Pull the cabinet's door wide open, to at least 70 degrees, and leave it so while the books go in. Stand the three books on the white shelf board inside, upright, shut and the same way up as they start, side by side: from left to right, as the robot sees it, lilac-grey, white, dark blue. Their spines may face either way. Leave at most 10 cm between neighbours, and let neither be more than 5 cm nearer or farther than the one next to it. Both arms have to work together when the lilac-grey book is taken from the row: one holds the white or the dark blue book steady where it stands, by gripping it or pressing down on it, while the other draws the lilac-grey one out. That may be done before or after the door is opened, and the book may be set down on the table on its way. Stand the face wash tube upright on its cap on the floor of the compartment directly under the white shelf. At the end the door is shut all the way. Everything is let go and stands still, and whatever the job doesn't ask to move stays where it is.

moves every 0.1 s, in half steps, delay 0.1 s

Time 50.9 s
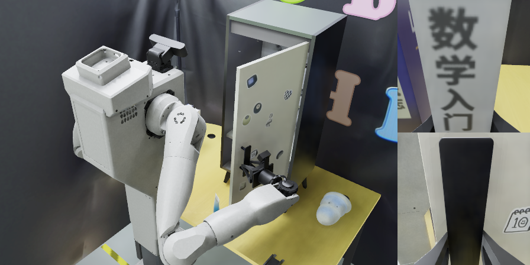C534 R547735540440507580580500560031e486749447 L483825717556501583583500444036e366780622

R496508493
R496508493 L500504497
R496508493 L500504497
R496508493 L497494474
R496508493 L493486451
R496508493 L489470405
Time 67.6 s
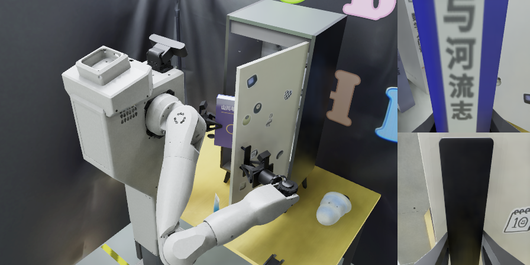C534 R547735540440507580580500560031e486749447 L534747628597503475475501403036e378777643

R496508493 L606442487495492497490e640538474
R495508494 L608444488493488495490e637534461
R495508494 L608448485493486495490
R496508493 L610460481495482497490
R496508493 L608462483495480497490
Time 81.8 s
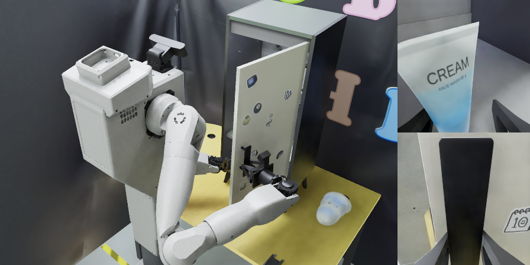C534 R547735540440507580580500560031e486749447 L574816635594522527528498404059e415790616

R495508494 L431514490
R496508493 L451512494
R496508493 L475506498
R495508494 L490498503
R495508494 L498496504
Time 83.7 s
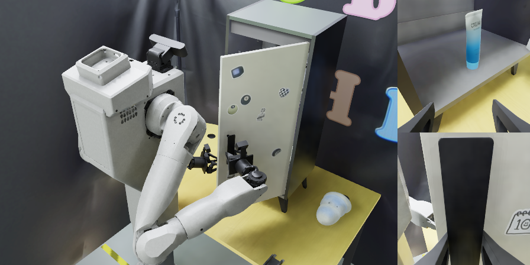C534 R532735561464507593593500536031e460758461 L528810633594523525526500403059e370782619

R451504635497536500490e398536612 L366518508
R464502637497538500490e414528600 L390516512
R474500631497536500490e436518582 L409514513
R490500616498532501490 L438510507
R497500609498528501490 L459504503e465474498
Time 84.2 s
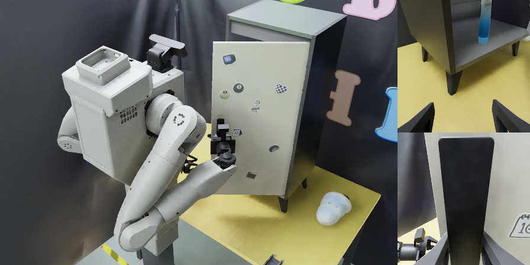C534 R525735592495508600600500505032e442765483 L501813636594524525525500403059e347769622

R508500613500530500490e523536543 L479502500e482488494
R517500614500530500490e546546540 L492500499
R524500610500526500490 L497502497
R530498608500524500490
R538498599501526502490e554554583
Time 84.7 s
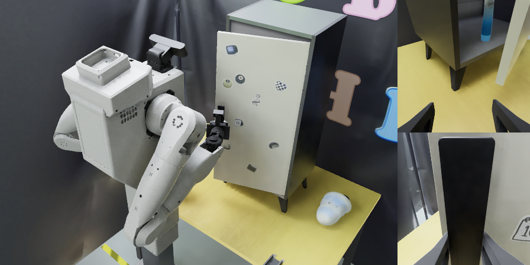C534 R528736619521509597598500479031e446774496 L498813637594524525526500403059e343766622

R542498590501524502490e563550570
R533498564500516500490
R527498548502512499490
R522498536503512500490e543520527
R523498533501510502490e554522515
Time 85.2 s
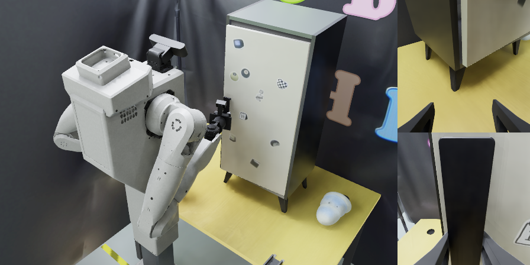C534 R536736637538508592593500462031e454783513 L498813637594524525526500403059e343766622

R519498529500506500490
R516498523499506498490
R512500514e521508509
R505500506e520506496
R507500502
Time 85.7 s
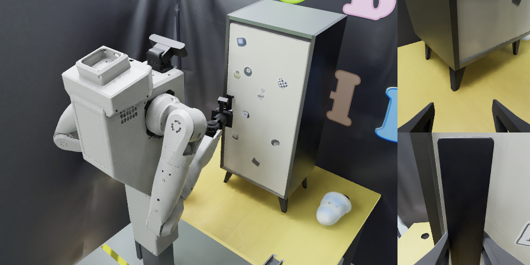C534 R539736641542509590591500458031e461786516 L498813637594524525526500403059e343766622

R505500503
R505500503
R505500503
R505500503
R505500503
R505500503502502499527
R505500503502502499527
R504500502502502499525
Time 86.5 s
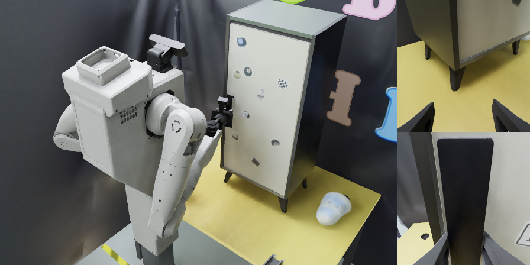C534 R539736642542509590591500458042e463786515 L498813637594524525526500403059e343766622

R500500500500500500506
hold
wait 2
R492498484
R484498469
R472498442e494482419
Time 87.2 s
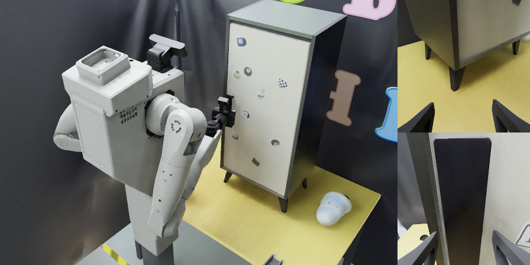C534 R539735641543508590590501457057e462785513 L498813637594524525526500403059e343766622

R465498427e490470394
R462500427
R467504436
R477502457
R483504470
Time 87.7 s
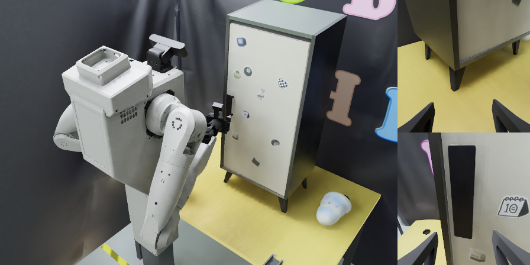C534 R532734625543508590590501457057e458779494 L498813637594524525526500403059e343766622

R490502485e504490473
R496502493e508496485
hold
hold
hold
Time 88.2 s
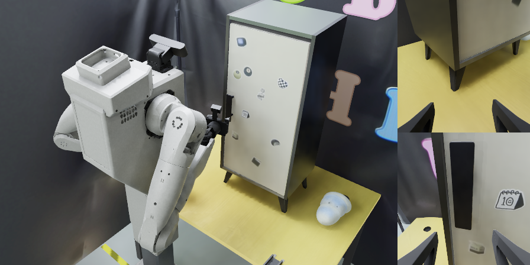C534 R531734623543508590590500457057e457776489 L498813637594524525526500403059e343766622

hold
hold
hold
hold
hold
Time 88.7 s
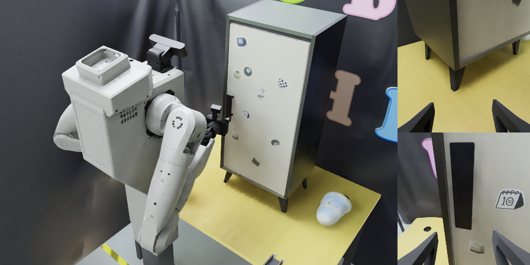C534 R531734623543508590590501457057e457776489 L498813637594524525526500403059e343766622

hold
hold
hold
hold
hold
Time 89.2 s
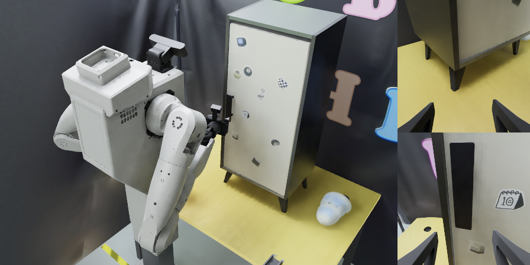C534 R531734623543508590590501457057e457776489 L498813637594524525526500403059e343766622

hold
hold
hold
hold
hold
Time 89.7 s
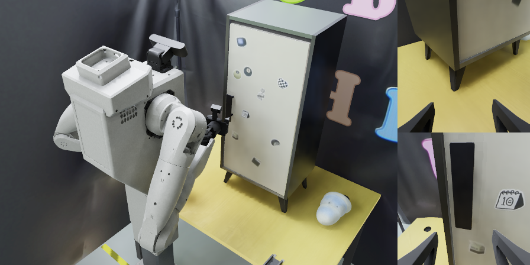C534 R531734623543508590590501457057e457776489 L498813637594524525526500403059e343766622

done
